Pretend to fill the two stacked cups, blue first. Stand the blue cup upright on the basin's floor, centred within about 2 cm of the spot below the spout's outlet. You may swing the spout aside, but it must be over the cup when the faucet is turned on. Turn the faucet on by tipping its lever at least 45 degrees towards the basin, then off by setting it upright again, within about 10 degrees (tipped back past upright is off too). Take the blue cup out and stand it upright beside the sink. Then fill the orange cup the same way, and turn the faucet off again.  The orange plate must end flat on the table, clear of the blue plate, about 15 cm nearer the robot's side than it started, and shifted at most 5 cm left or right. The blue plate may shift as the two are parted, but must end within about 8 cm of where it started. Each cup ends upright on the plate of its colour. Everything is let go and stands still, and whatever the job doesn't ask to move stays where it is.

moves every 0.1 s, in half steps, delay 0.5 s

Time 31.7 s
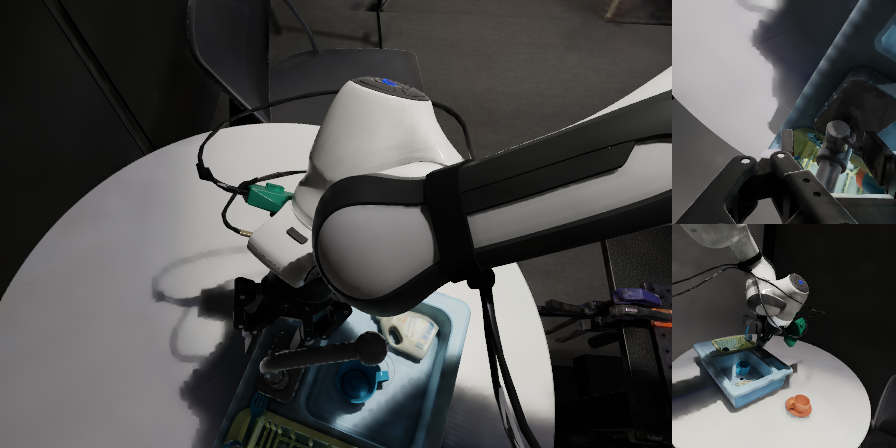C563 R480642276464581453592539497050e605533283

R480494499
R482498500
R484500501
R484500501
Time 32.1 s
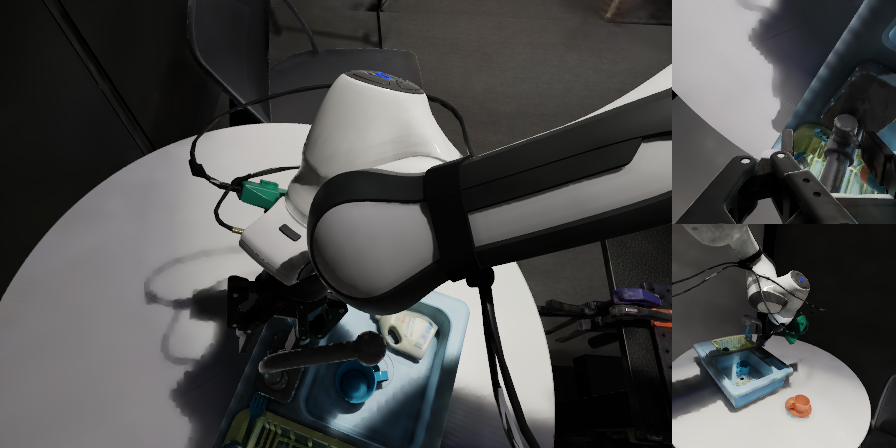C563 R478639276464581453592539497050e605533283

R484500501
R484502501
R487502500
R491504500
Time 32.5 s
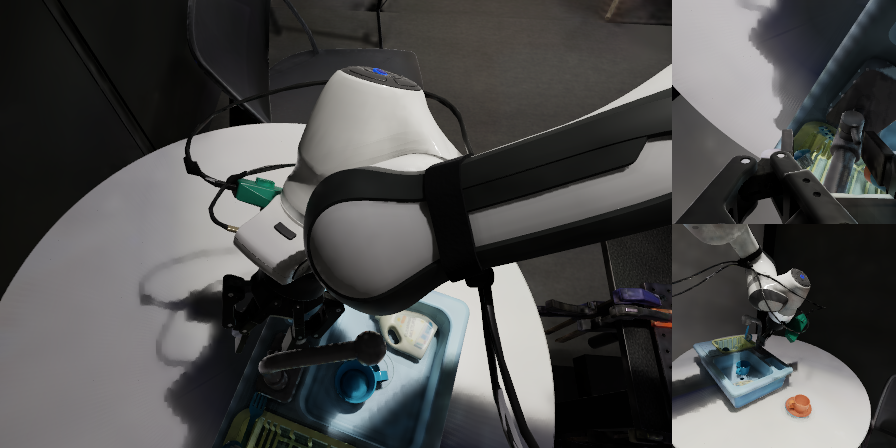C563 R477638276464581453592539497050e605534282

R496504500
R500504500
R502504501
R503504499
R503502499
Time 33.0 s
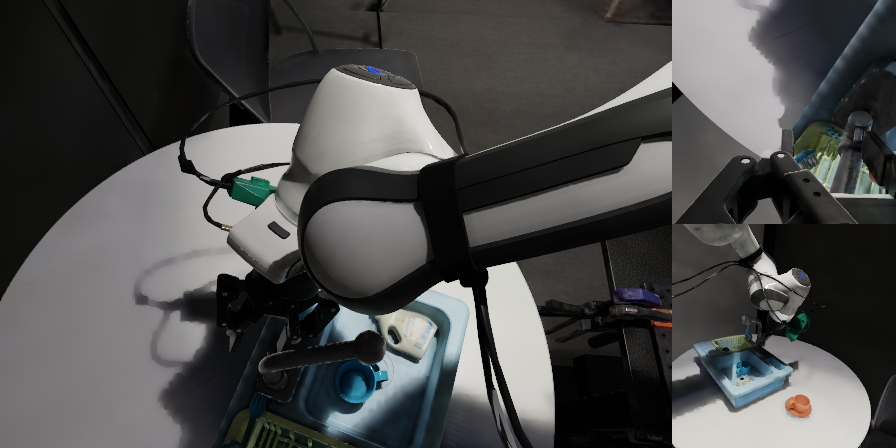C563 R476638276464581454592540497050e604534282

hold
hold
hold
hold
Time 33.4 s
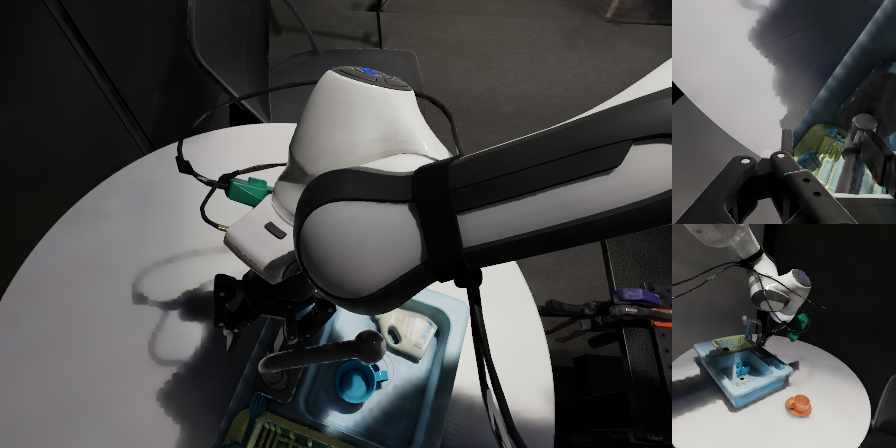C563 R475638276463581453592540497050e603535282

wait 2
R510482512
R517466520
R539460530502506496500
R560458532500512491500
R590480526497524483508
R611502519497532479508
R598510508496526480506
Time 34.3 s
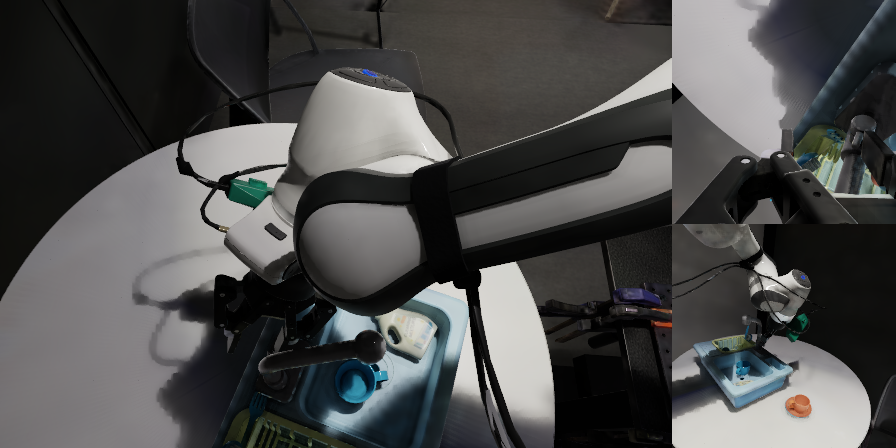C563 R475638276463581454592540497050e604535282

R599518497496530480506
R601522489496534480506
R586518489496530485500
R590520480495532484505
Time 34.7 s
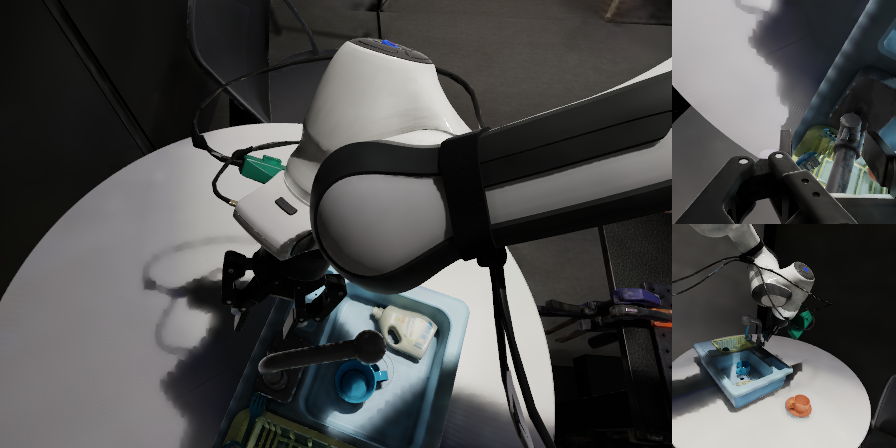C563 R479634281463582457593536490055e607531282

R594520472493536483505
R581516475493532488500
R586520471494534486505
R586520471491536487505
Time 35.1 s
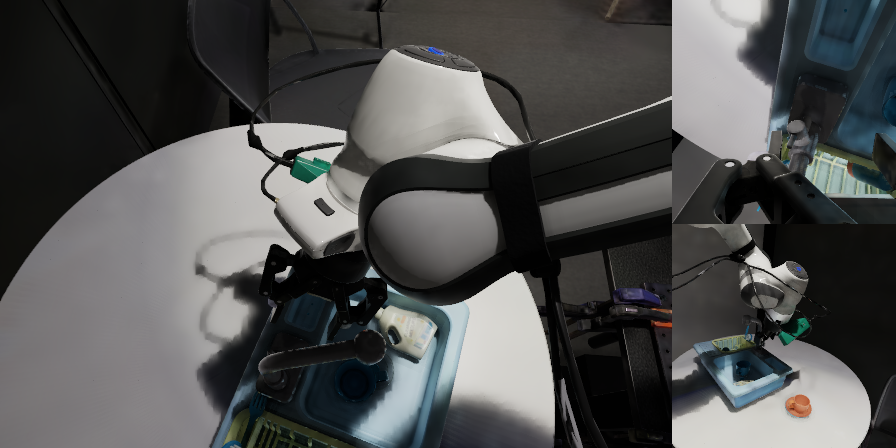C563 R491638282466585460594526476065e612525280

R576518473493532488500
R557524475492530489500
R536526476492528489500
R522528477493526492500
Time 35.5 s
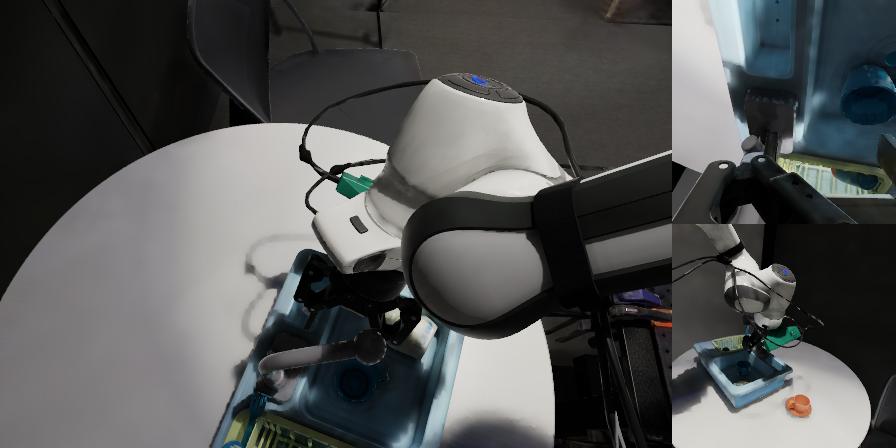C563 R501642279468587463591517462070e616521277

R512528479492524494500
R507526486495518496500
R503524488495514497500
R501524489496512498500
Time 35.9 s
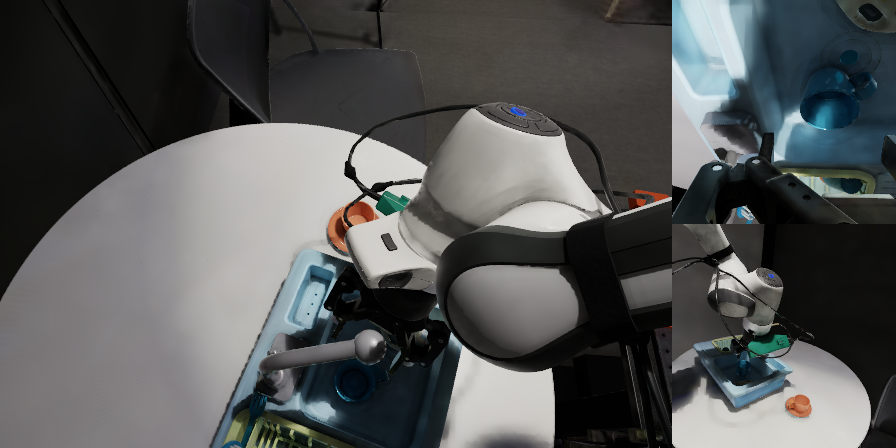C563 R509647276469588464585509449075e619519275

R496522489496512498500
R495522488496512498500
R492522485495512497500
R491518487496510500500
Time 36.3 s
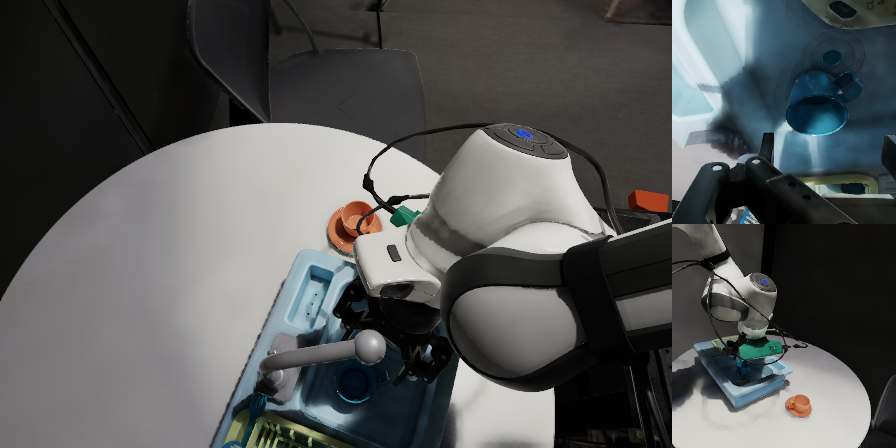C563 R511650273469588464580504440075e618519274

R489512490497508501500
R490508493497506501500
R490504493497506501500
R490504493
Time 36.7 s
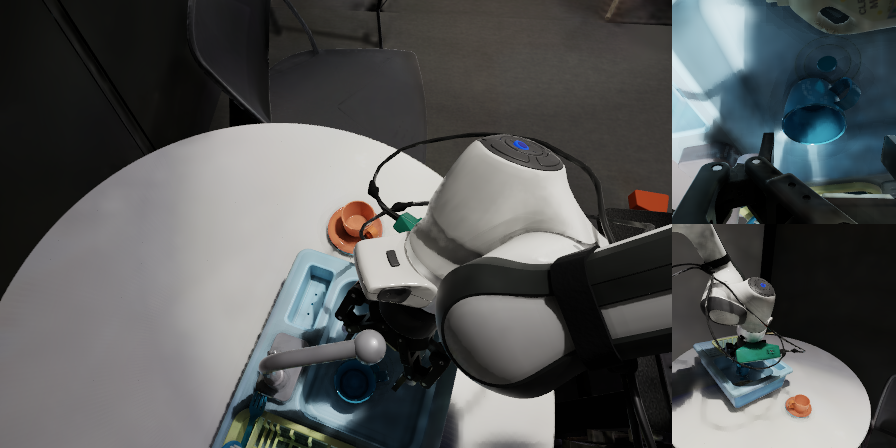C563 R511653272469588464578501437075e617520274

R492504494
R494504495
R495504496
hold
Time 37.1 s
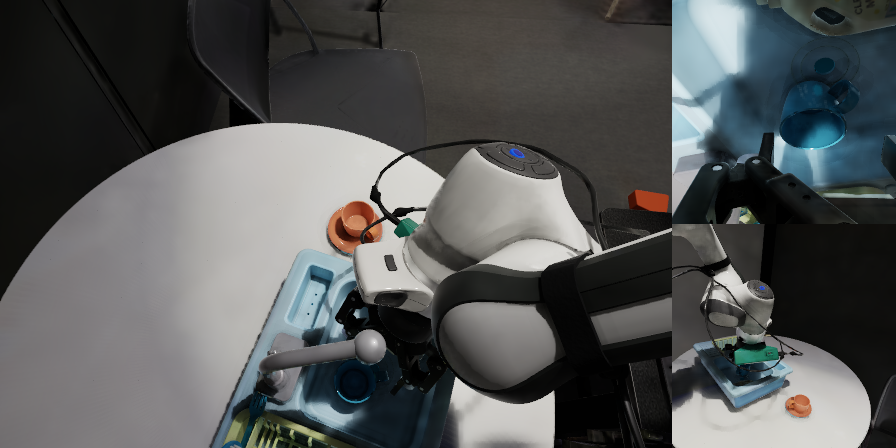C563 R511654272470588464576500435075e616521274

hold
hold
hold
hold
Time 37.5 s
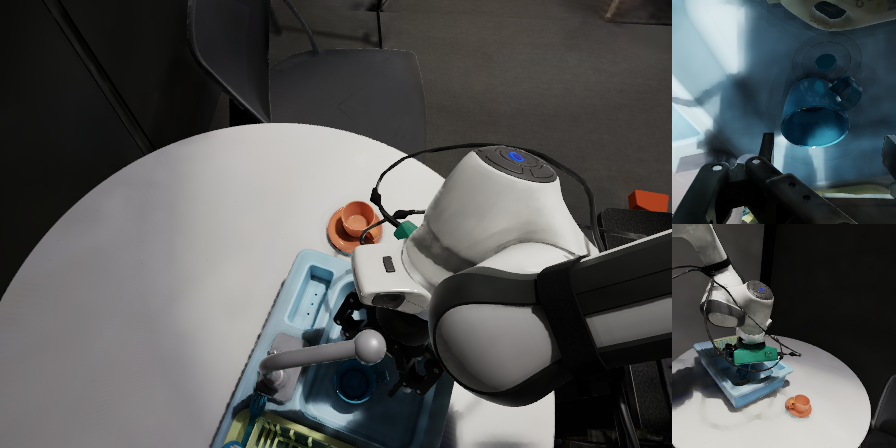C563 R510655271469588464575500434075e615521274

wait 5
R495514497
R488524492
R485532490
R483536489
R482534491
R483530494
R483524494
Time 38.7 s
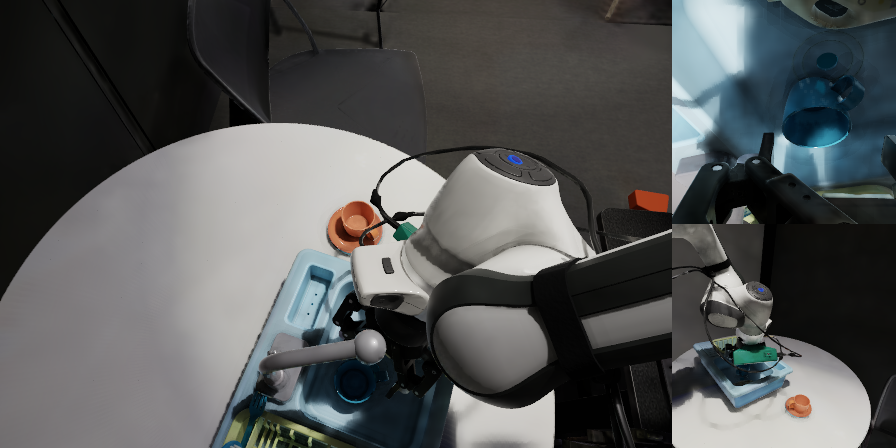C563 R510655271468588464574500433075e614522274

R485522495
R485520495
R487518496
R490514497
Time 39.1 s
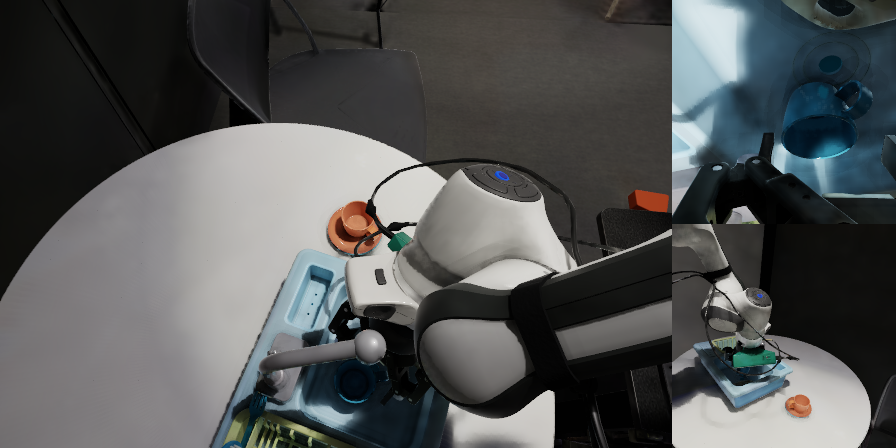C563 R508660269469588464574499433075e612525275

R492510498
R495506497
R496504498
R496502498
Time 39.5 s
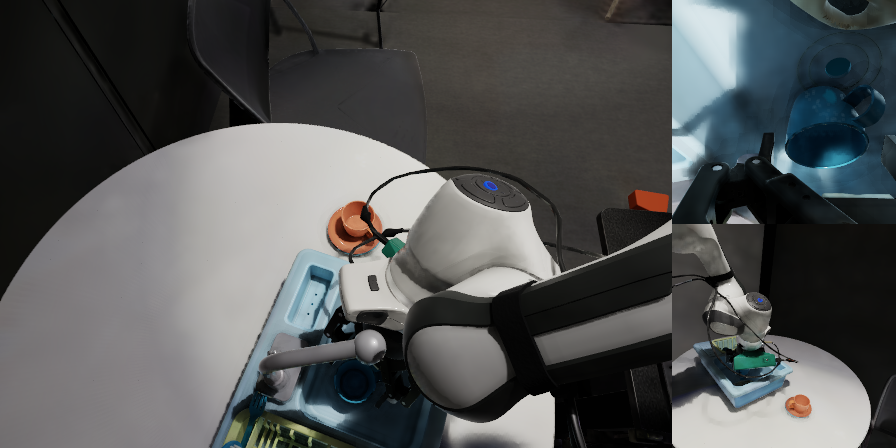C563 R507662269469588464574499433075e609527275

R496502498
R498502499
hold
hold
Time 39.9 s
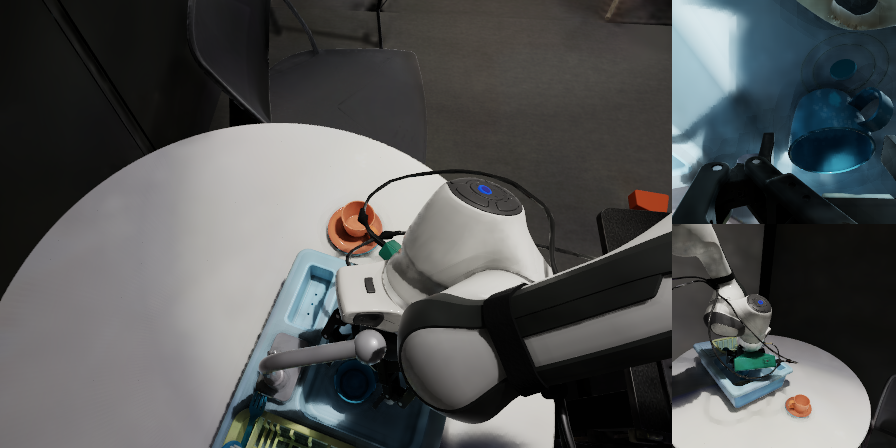C563 R506664269468588464574499433075e608528275

hold
hold
hold
R499500497499500502460
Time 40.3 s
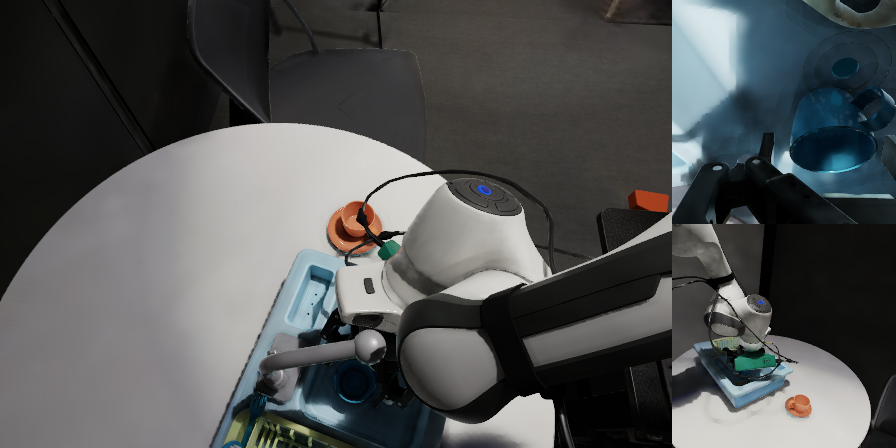C563 R506664269468588464575500434075e608528275

R499500497499500502460
R501500498500500500460
R502500501500500500460
R502502501500500500460
R502500501500500500460
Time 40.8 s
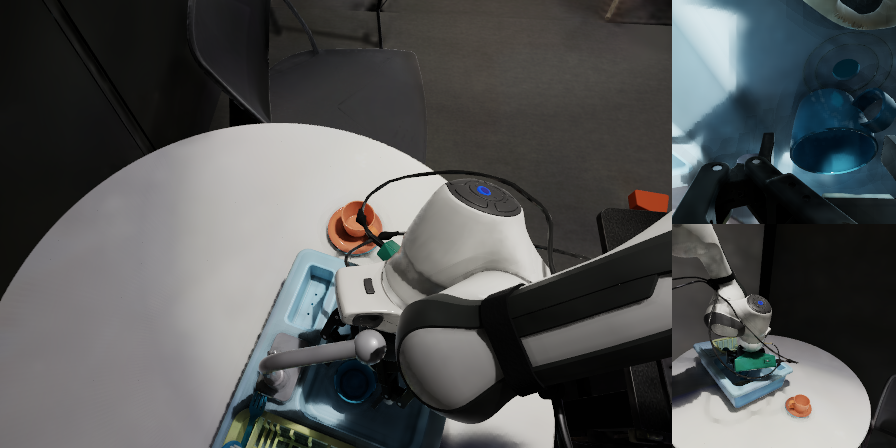C563 R506664269468588464575500434074e608528275

R502500501500500500460
hold
hold
hold
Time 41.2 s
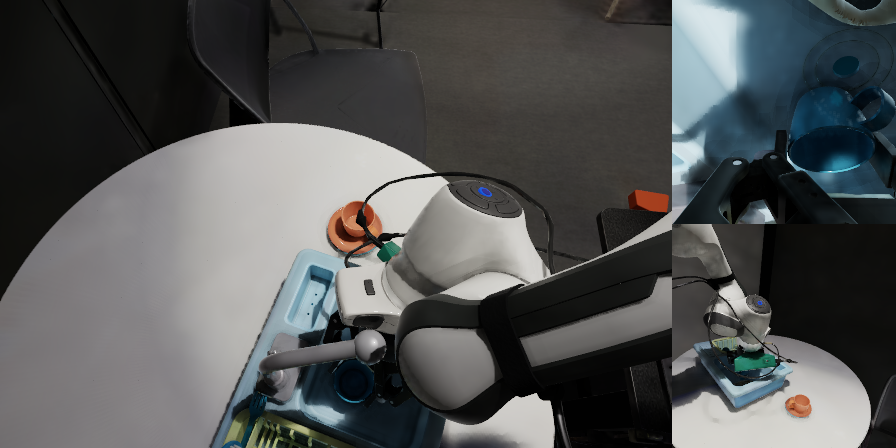C563 R506664268468587464575500434058e608528275

hold
R507484508
R513468515
R528432529
R541398543
R565376554501496498490
R583368563500492496490
R600396565498490495490
R609430564497486492490
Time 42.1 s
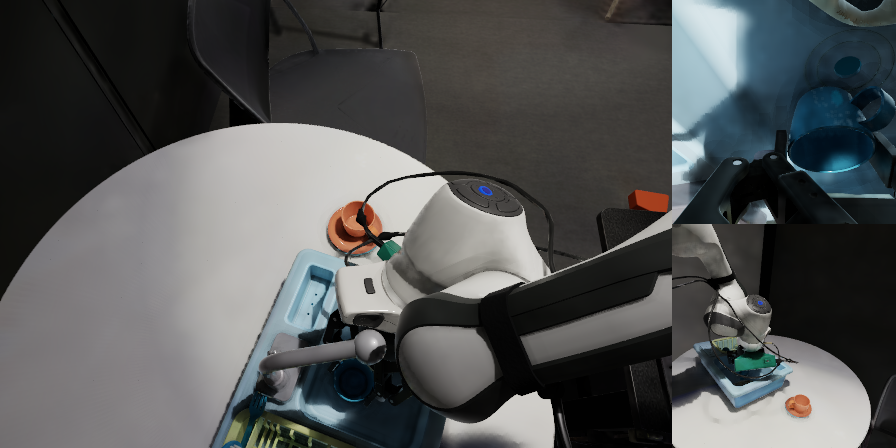C563 R505663269467587464575501433058e609527276

R609460560499484493490
R607480559499480493490
R602488559499478493490
R601488558498478495490
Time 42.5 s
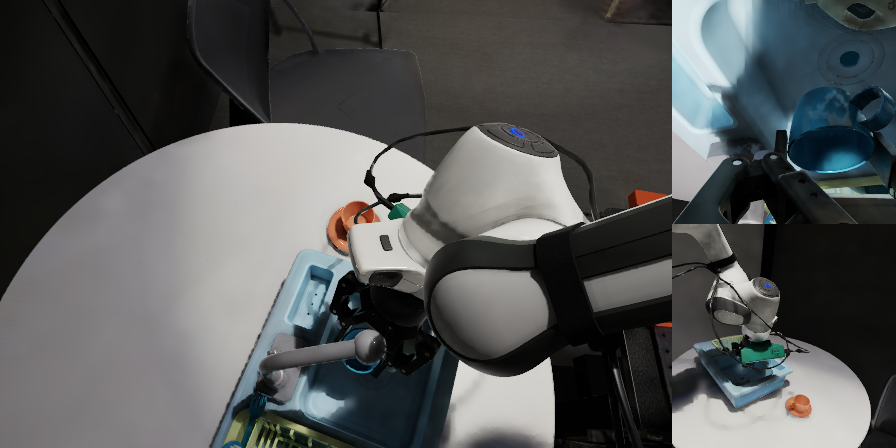C563 R509649277465587464576503435058e617520276

R599490557500478496490
R599492557500478496490
R598492555500478496490
R599504548500476496490
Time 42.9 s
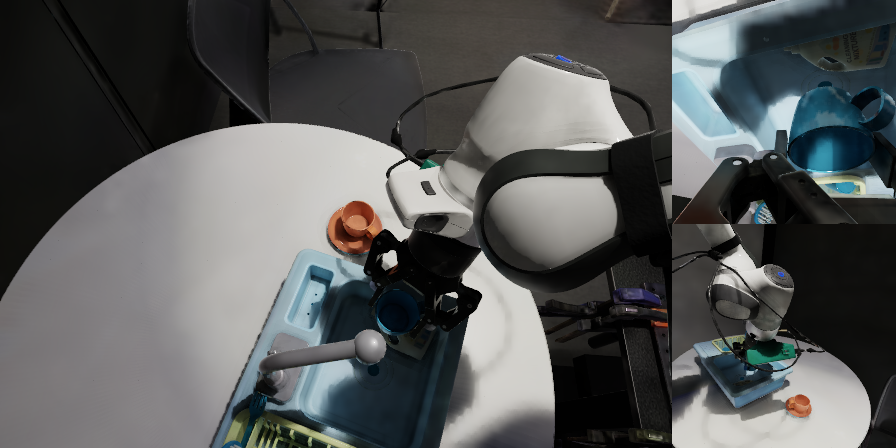C563 R521643288469587462580502440058e626514277

R598516546499476497490
R594526540497478496490
R582546527497480496490
R567564517498484495490
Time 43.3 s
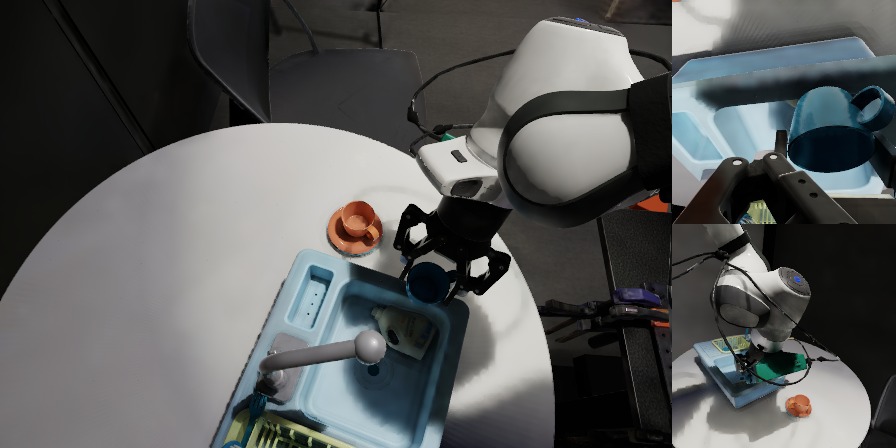C563 R532644298473587460585502448058e630513280

R553576510498486495490
R536584504498490495490
R522580504499494497490
R511570501
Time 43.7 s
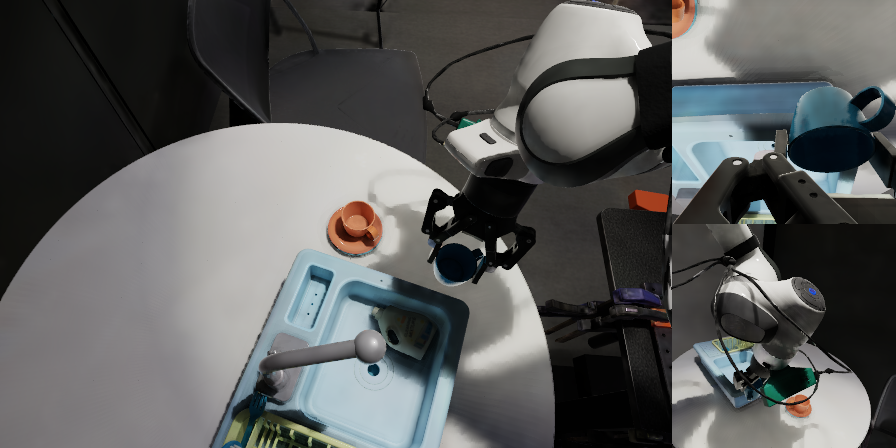C563 R543648305477588458590503457058e632513282

R502556501
R496542500
R492532503
R492524503
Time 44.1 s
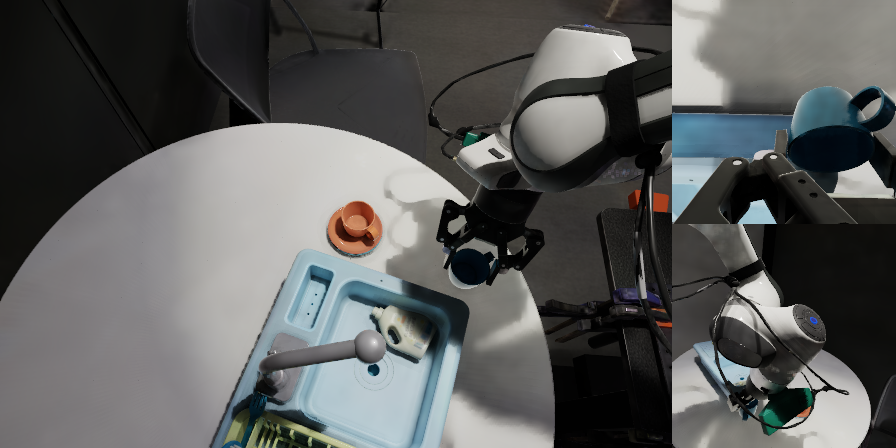C563 R551659307481588456593501463058e628516286

R492520503
R492518503
R492516503
R492516503
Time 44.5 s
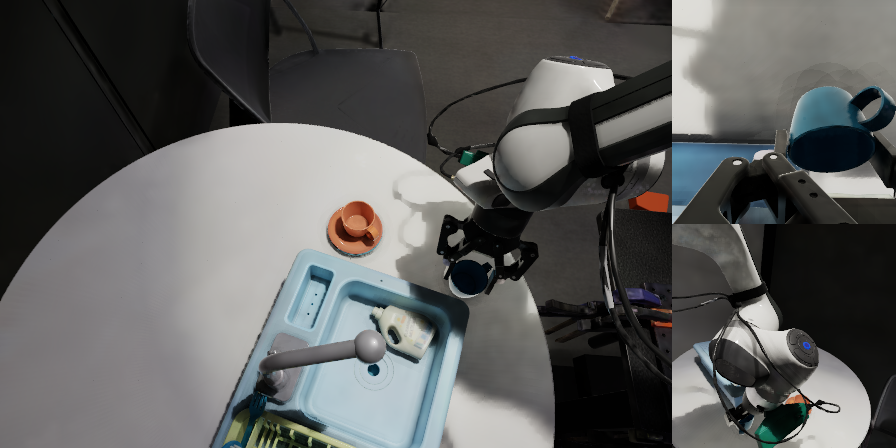C563 R553668306482588456593500464058e623519289

R492512503
R494508504
R494506504
R496506503
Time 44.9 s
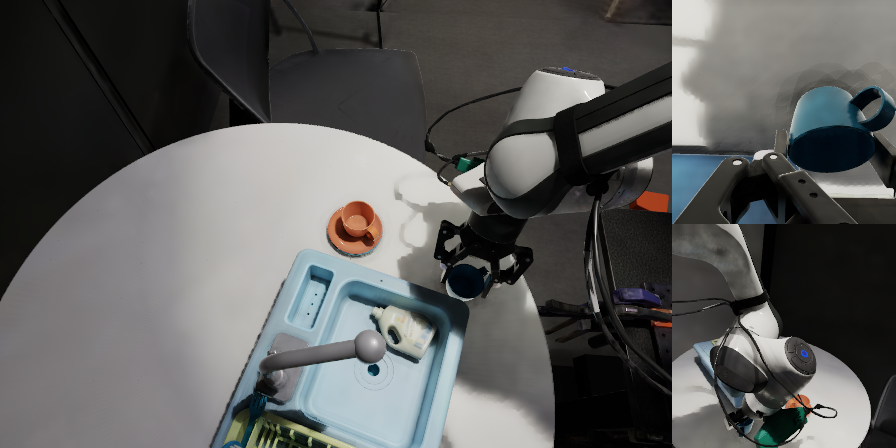C563 R552672306482588456593500464058e621521290

R496506503
R496506503
R496506503
R496506503
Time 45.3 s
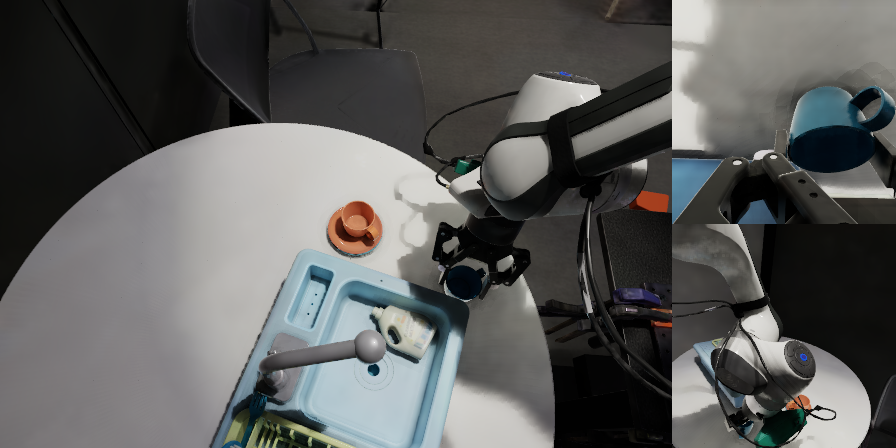C563 R552673306482588456593501464058e620522291

R499506502
R499506502
R499506502
R500506500
R500506500
R502506501
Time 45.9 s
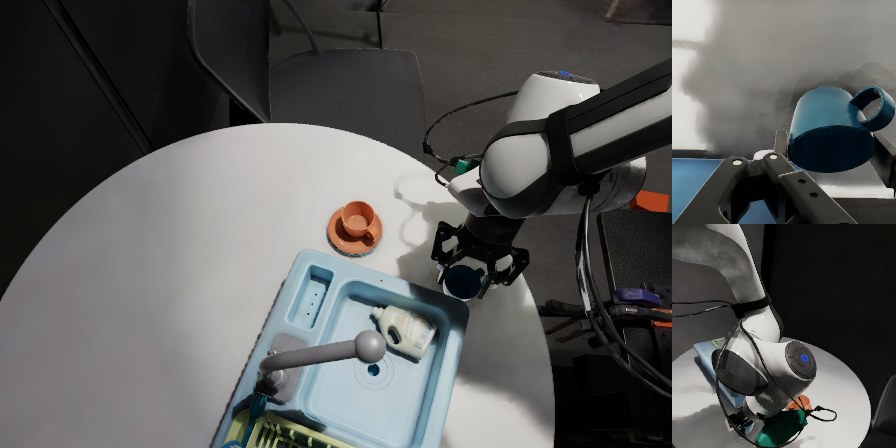C563 R551673306482588456593501463058e620523291

R500506500
R500506500
R500506500
R502506501498498499519
R502506501498498499519
R502506501498498499519
R500502500498500499512
R500494500
R500488500
R501486498
R502488496
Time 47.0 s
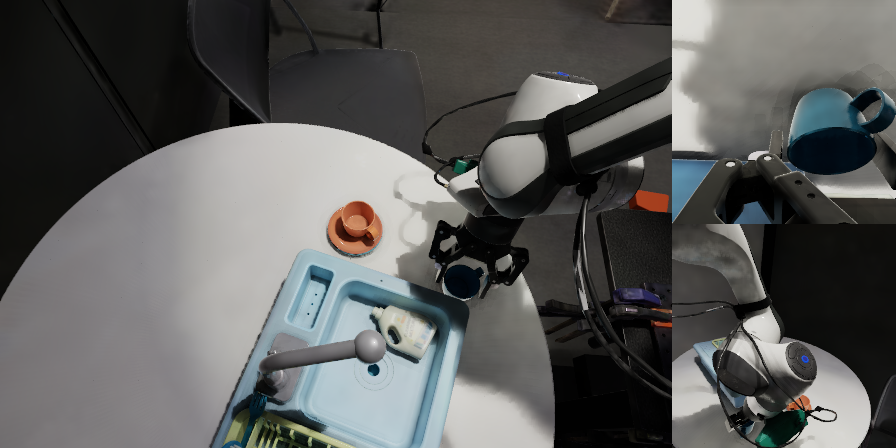C563 R551674306482588455593501464068e620523291

R504488497
R504488495
R504490495
R506494496
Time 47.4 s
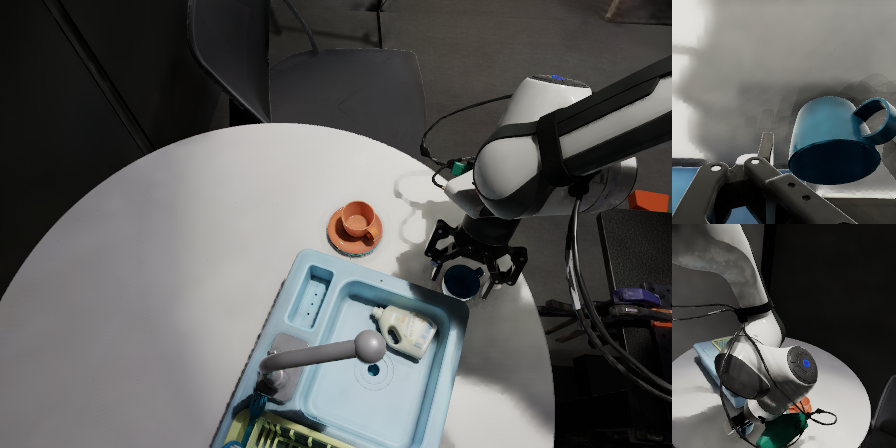C563 R551675307482588455593500464076e619524292

R508496497
R511484505
R513468515
R493446541501496498500
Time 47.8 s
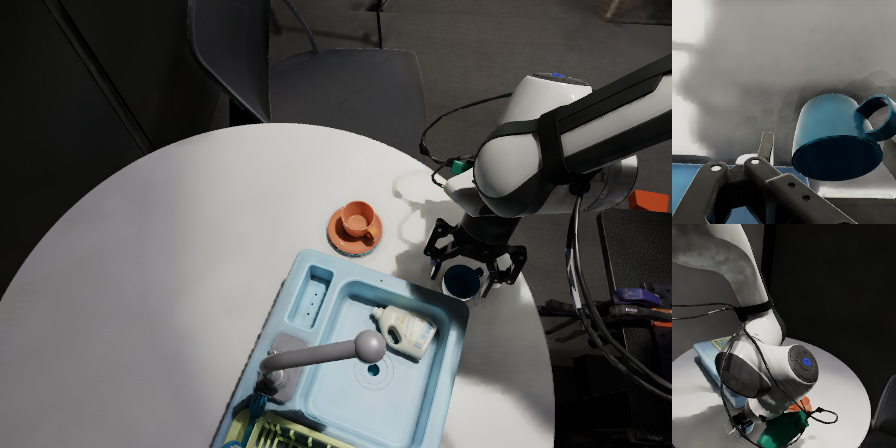C563 R550674307482587455593501464076e619524292

R476432566504492497500
R450442576504488497500
R431460577501486498500
R420482572501486498500
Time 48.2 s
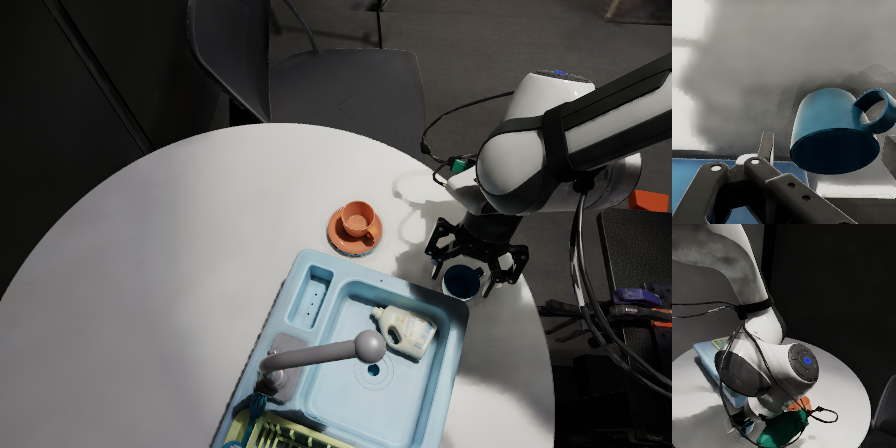C563 R551673307481587454593501464076e620523292

R415502570500484496500
R411514572501484494500
R408520573501484494500
R407520577501484494500
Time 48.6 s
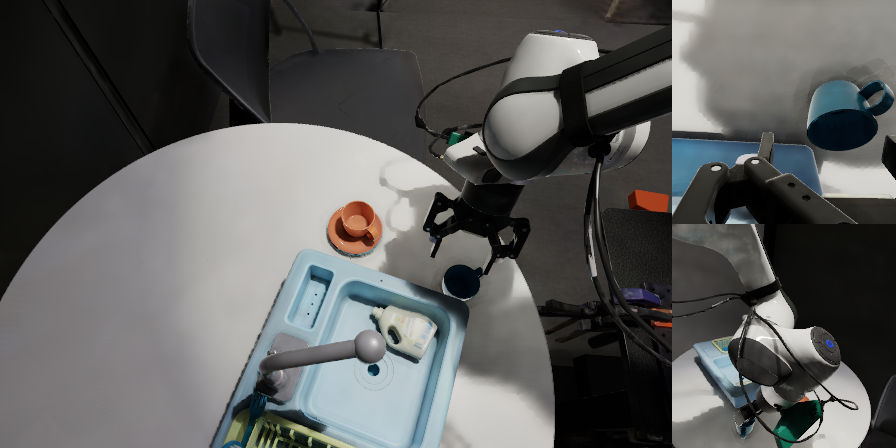C563 R548663314483587454595502468076e623521292

R407518577500484496500
R407518577500484496500
R429522559502490496500
R433526554503490495500
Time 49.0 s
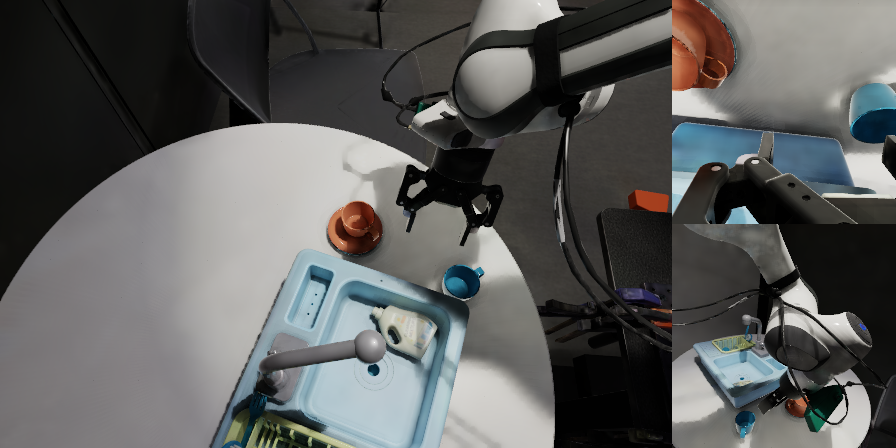C563 R538658323486587453597503475076e620525295

R437528547503490495500
R439526543503488495500
R441526542502490496500
R448528537502492496500
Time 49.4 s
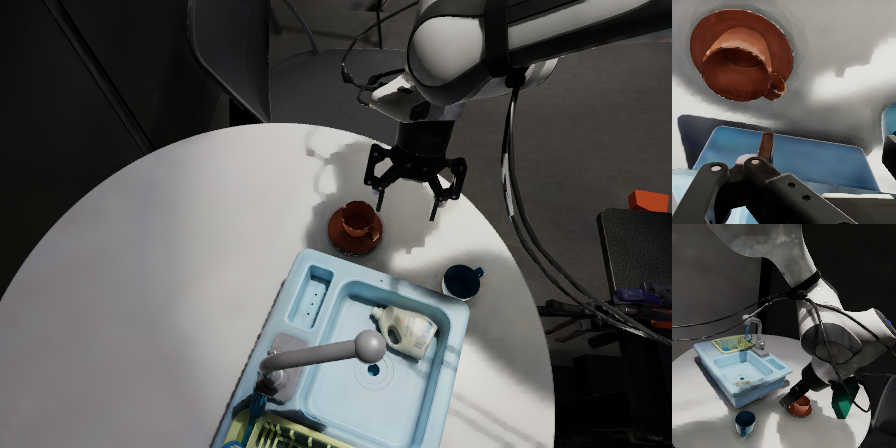C563 R527656332489587452598503483076e613533300

R456528530502494496500
R463534522502494496500
R467538513503494495500
R470540507503494495500
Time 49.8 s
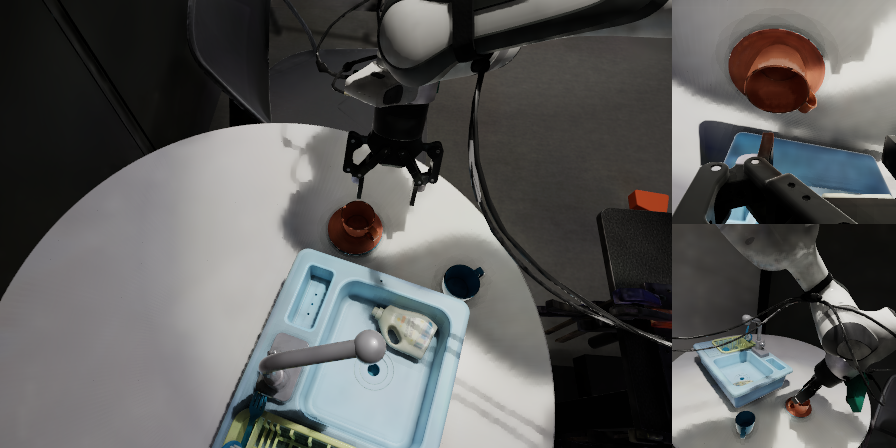C563 R520655337492587451599502488076e609541304

R471542506502494496500
R470542503502494496500
R472540502502494496500
R476536499502496496500
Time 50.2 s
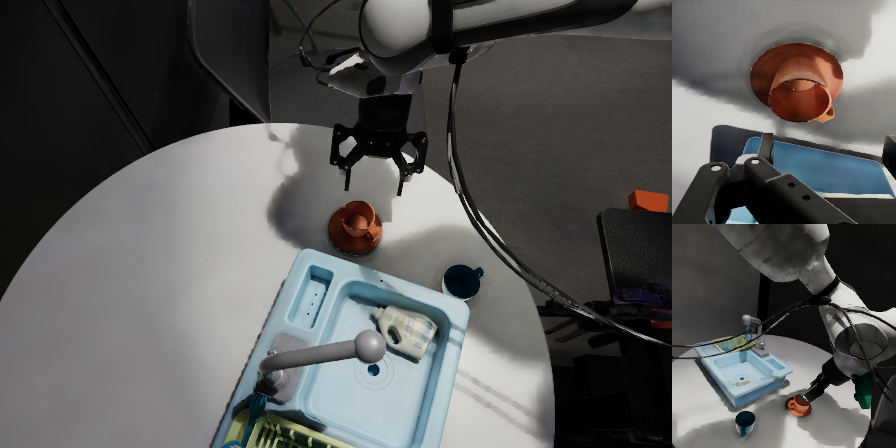C563 R516655341493587451600502491076e606547306

R480530499
R483528498
R486526497
R486524497
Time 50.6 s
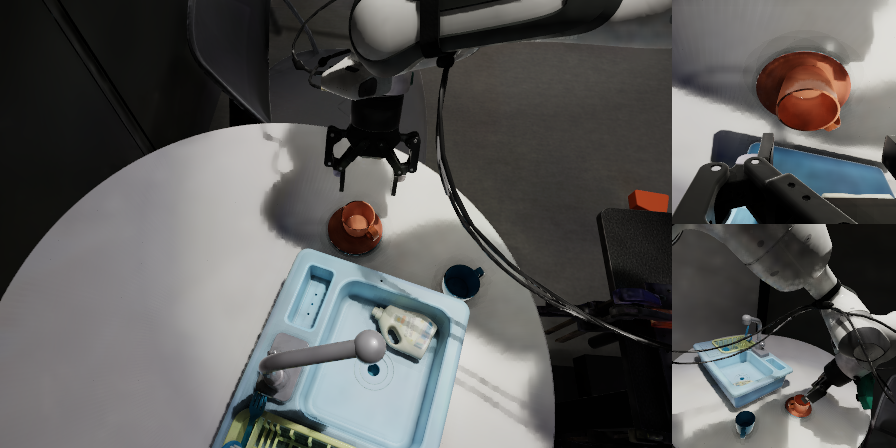C563 R514658342495587451600502493076e605551308

R486522497
R490516497
R494508499
hold
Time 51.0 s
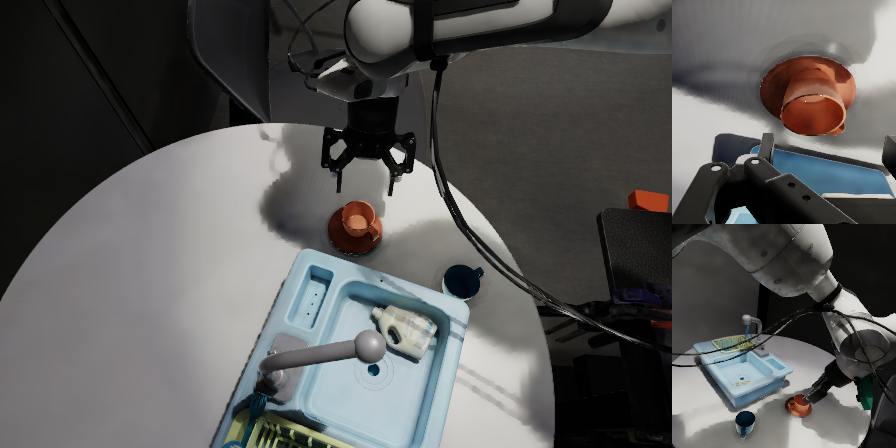C563 R513659342496587451600502494076e604554308

R499496502
R502494501
R502496501
R504498500
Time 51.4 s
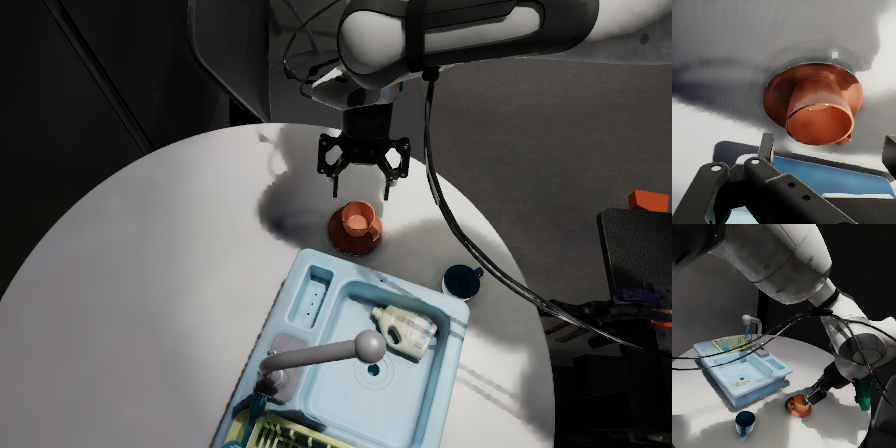C563 R511662342497587451600500495076e603557309

R504500500
R504500500
R504500500
R504500500
